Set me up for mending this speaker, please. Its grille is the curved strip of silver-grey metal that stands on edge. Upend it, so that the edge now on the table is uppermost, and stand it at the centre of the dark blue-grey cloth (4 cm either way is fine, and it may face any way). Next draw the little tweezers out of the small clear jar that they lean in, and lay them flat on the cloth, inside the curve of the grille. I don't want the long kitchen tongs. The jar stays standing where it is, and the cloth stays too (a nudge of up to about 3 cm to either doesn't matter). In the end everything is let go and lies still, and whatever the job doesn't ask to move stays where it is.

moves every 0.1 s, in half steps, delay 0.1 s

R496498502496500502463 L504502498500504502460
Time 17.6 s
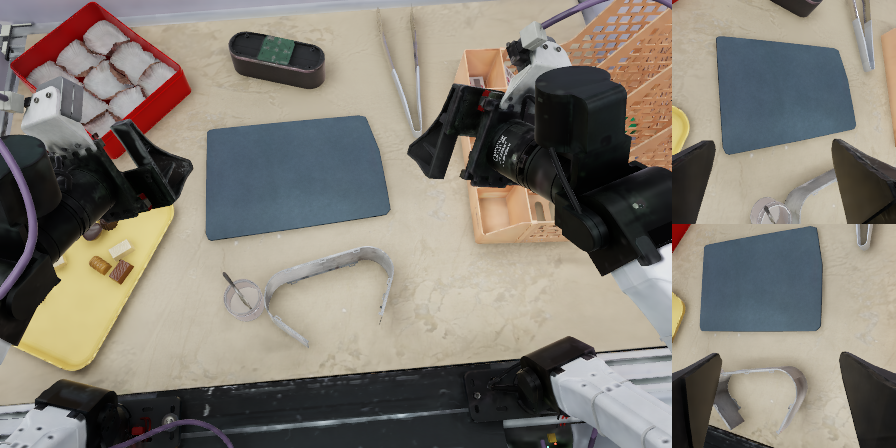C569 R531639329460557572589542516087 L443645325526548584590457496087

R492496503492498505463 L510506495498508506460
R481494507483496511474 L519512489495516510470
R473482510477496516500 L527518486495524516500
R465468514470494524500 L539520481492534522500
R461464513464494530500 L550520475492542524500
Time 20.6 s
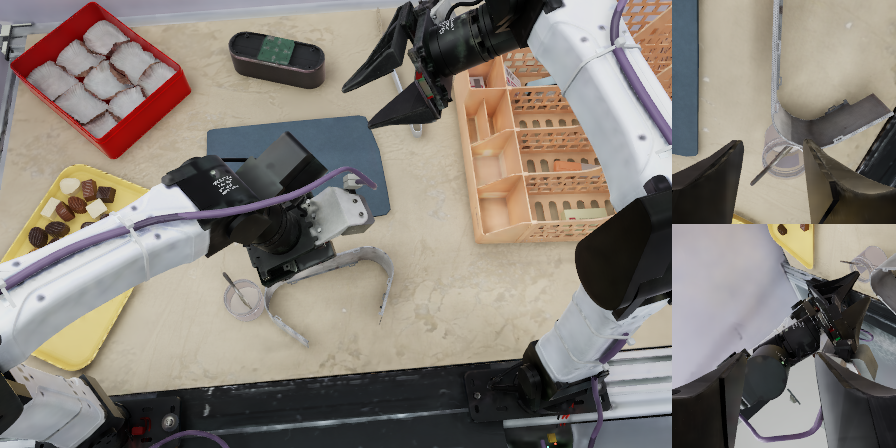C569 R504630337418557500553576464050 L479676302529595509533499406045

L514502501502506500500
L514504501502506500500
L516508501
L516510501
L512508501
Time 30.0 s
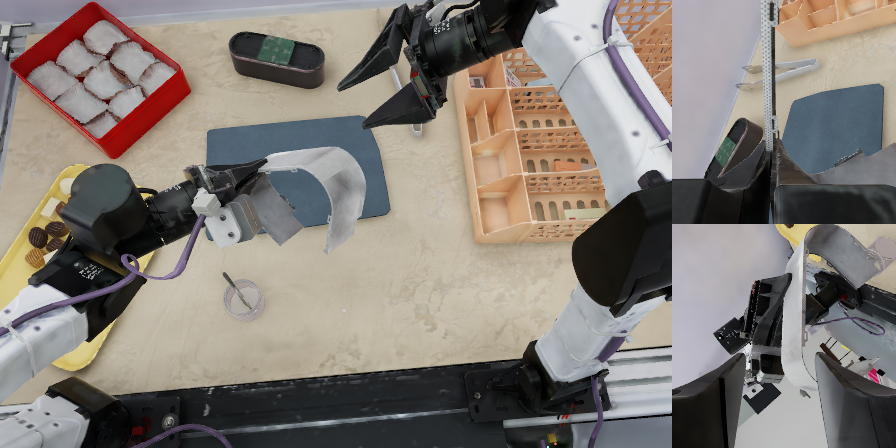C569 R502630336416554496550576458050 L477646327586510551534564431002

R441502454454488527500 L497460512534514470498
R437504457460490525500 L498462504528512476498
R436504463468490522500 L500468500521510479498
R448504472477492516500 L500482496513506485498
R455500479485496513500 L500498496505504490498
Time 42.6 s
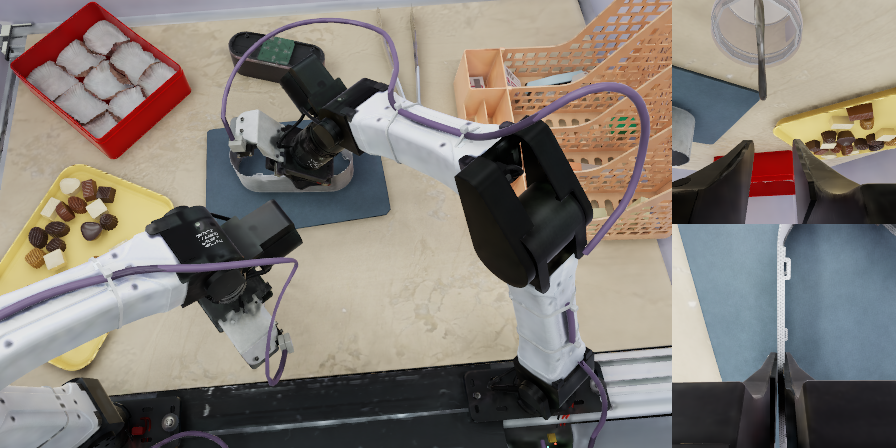C569 R480691341444583500500500600003 L453677302485598516421498439030

L502498502
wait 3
R500500500500502498528
R500500500500502498528
R500500500500502500524
hold
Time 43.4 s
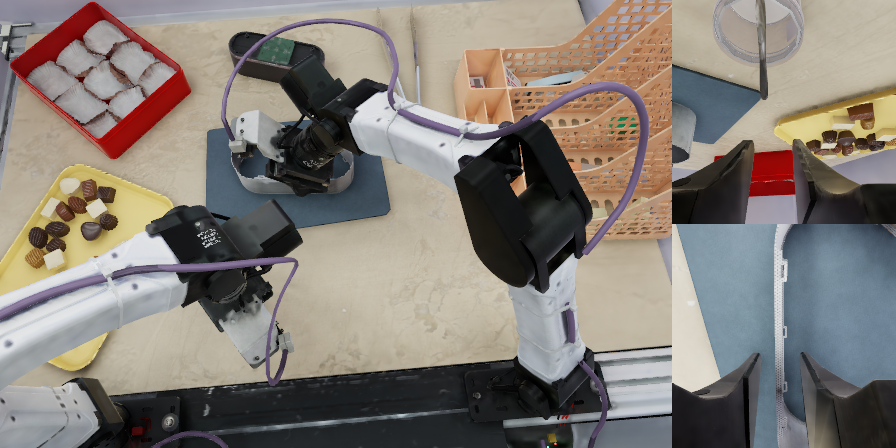C569 R480692341445583500500500600029 L453677302485598516421498439030

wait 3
R502486498
R506472498
R514442497
R522414498
R520412499
R532394502506498504500
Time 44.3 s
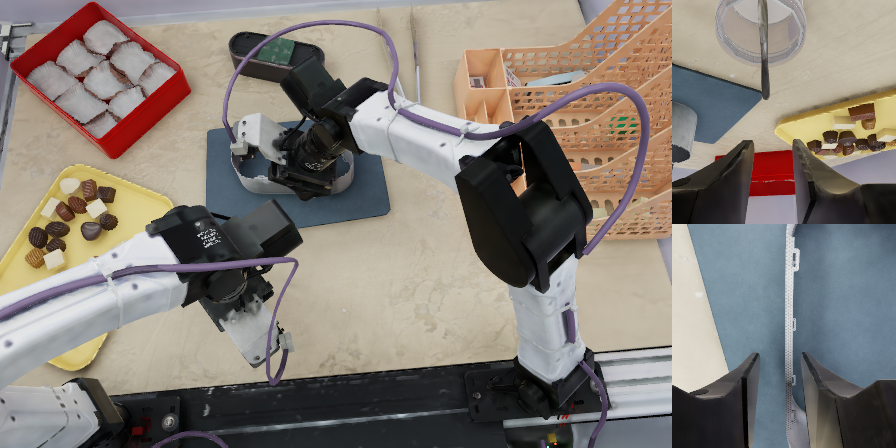C569 R482691339447585498500503600029 L453677302486598516421499439030

R552392500506500506500
R568394497506500504500
R579398493504498506500 L502506500
R583410482502496504500 L506514500502498500500
R588426472498494504500 L508520501
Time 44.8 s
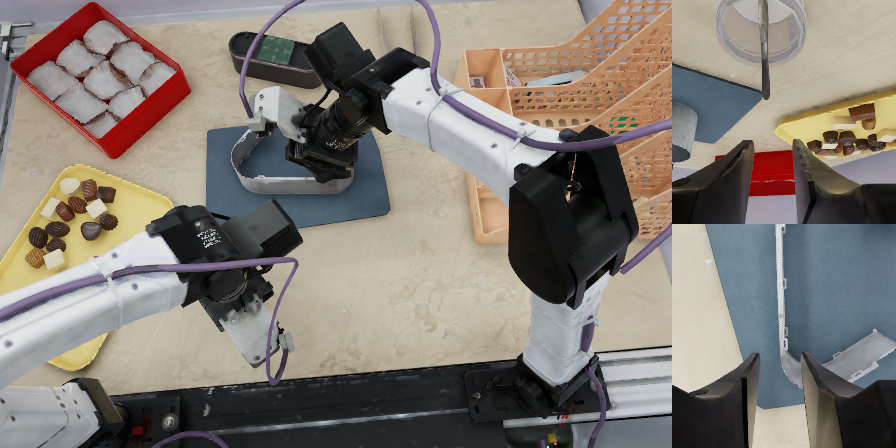C569 R491676341446584502502499600029 L453677302486598517421499439030

R568446471496494502500 L506520498
R568448471498494504500 L505534492
R568444469498492504500 L505548488
R576440467498494504500 L505558484498498506500
R562442474500494504500 L503552486498498506500
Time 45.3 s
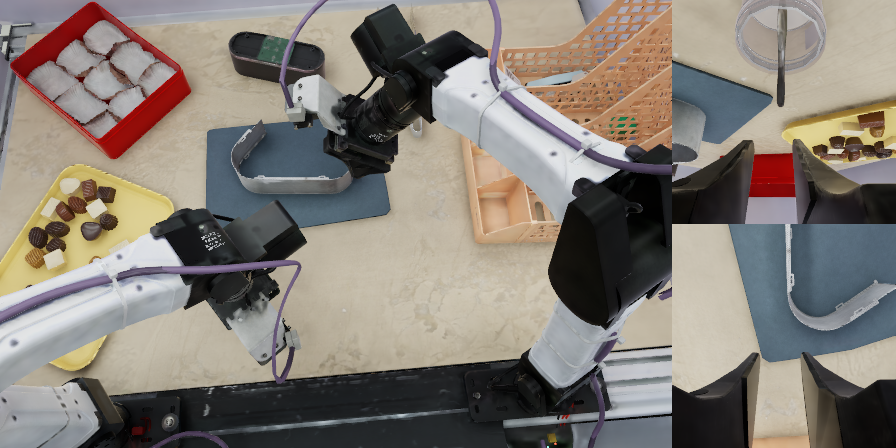C569 R504669338446584501502500600029 L455679303489598518421502438030

R554446472500494506500 L503542488
R544456469498492504500 L503536490
R542462471496494504500 L501534488
R540462475496494504500 L497534488497500508500
R534462476498494506500 L495532488497500508500
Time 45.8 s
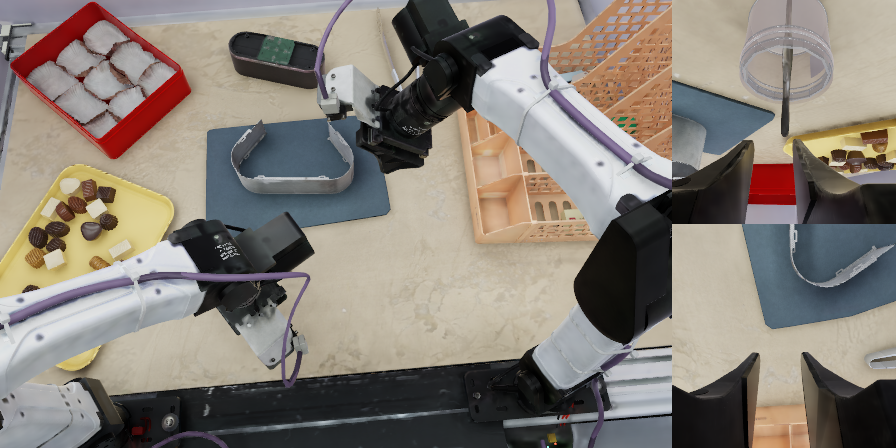C569 R513663337447585501502500600029 L457684302489598519422503438030

R523464480500494506500 L493528487497500508500
R517462481501494508500 L491524487497500508500
R515460483501496508500 L489522489497500508500
R517460483501496508500 L489520489497500508500
R519462483502496506500 L487520489497500508500
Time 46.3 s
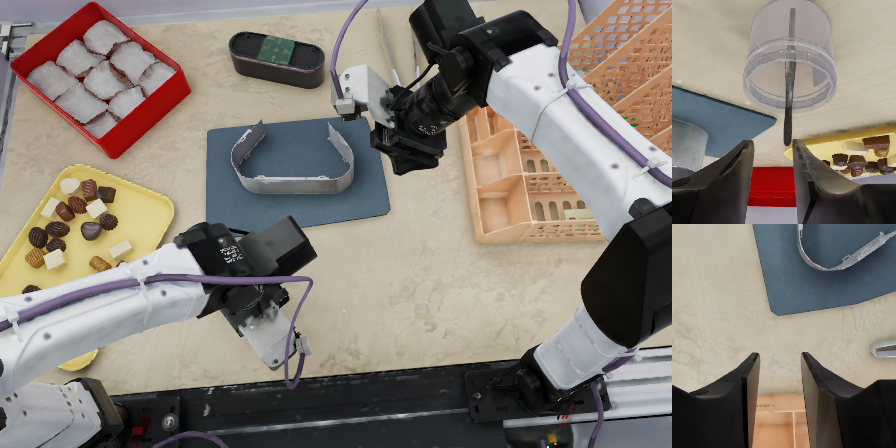C569 R517661335447585500501501600029 L458685302490598519422504438030

R519460485502496506500 L489520489497500508500
R513462485502496506500 L489518491497500508500
R509464489501498508500 L494512494498500506500
R503464490503498508500 L498504498
R501464492505498508500
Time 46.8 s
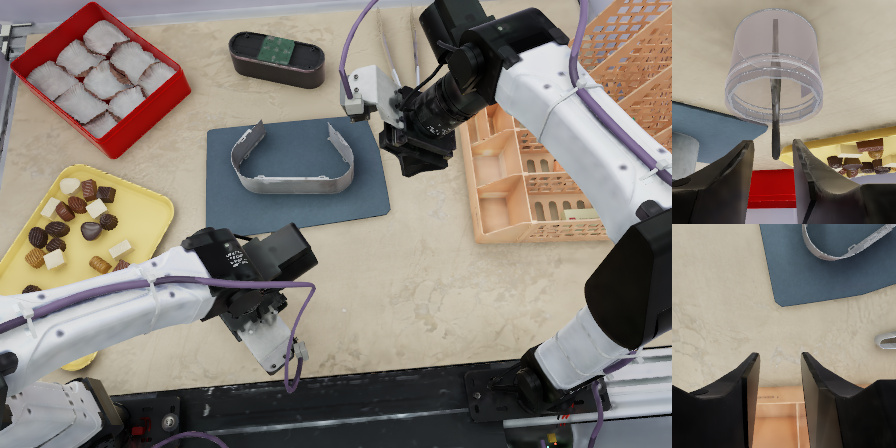C569 R520661334448585498501502600029 L456688301486597518422500438030

R501464492505498508500
R501464492503498508500
R501470492503498508500
R500478496
R500490498
